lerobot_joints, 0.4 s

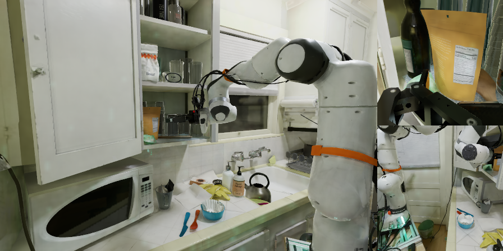R joints -25 0 -10 -118 106 128 59, 653 -269 475, 96 26 -11, 26 -97 -1, 88. Camera 179 560 541, 39 -91 -10, -92 -39 0
{"j1.pos": -24.7, "j2.pos": 0.0, "j3.pos": -10.4, "j4.pos": -117.8, "j5.pos": 106.0, "j6.pos": 127.6, "j7.pos": 58.6, "grip.pos": 99}

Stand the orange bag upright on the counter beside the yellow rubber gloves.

{"j1.pos": -22.1, "j2.pos": 8.8, "j3.pos": -7.9, "j4.pos": -107.6, "j5.pos": 109.3, "j6.pos": 132.5, "j7.pos": 58.8, "grip.pos": 100}
